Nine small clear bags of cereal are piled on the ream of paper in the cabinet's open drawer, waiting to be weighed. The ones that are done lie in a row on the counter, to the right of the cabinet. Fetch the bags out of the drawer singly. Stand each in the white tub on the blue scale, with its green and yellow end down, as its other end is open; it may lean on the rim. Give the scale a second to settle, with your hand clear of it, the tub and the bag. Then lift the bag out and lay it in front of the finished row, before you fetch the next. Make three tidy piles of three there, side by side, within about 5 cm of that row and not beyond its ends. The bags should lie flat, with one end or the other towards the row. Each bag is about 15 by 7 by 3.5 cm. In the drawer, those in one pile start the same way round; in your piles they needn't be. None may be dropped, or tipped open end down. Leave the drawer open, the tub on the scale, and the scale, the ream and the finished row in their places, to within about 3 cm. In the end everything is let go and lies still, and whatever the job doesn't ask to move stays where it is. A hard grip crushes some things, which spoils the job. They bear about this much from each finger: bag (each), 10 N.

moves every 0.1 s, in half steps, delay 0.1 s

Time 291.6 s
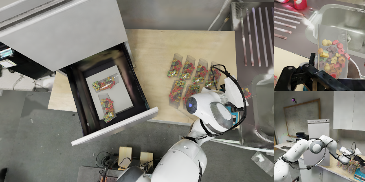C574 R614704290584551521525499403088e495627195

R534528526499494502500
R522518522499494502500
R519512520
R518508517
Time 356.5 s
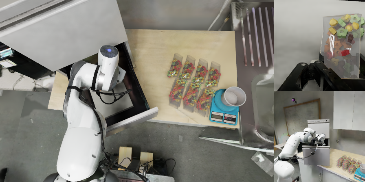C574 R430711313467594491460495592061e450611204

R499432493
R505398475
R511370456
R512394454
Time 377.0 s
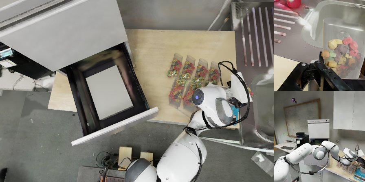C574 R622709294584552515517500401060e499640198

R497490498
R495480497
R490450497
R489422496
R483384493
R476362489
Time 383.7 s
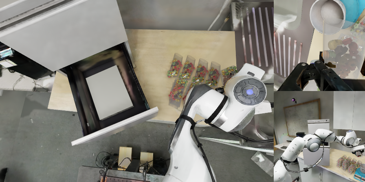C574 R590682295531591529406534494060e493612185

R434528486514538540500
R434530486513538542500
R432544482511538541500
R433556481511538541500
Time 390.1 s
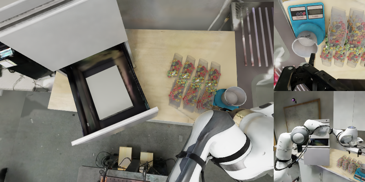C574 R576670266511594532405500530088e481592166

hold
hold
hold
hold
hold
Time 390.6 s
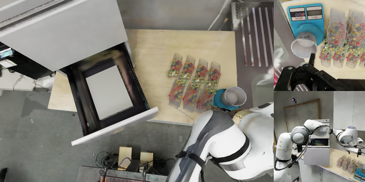C574 R576670266510594532405500530088e481592166

hold
hold
hold
hold
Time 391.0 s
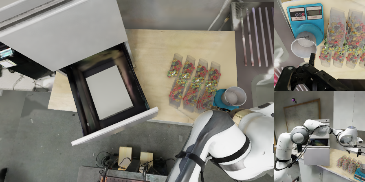C574 R576670266510594532405500530088e481591166

hold
hold
hold
hold
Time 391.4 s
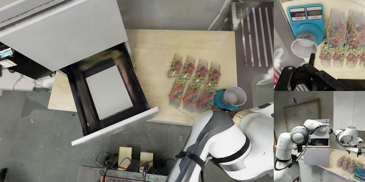C574 R576670266510594532405500530088e481591166

hold
hold
hold
hold
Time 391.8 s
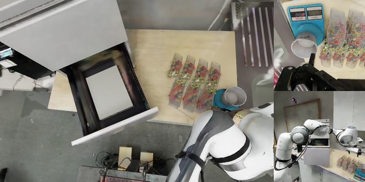C574 R576670266510594532405500530088e481591166

done
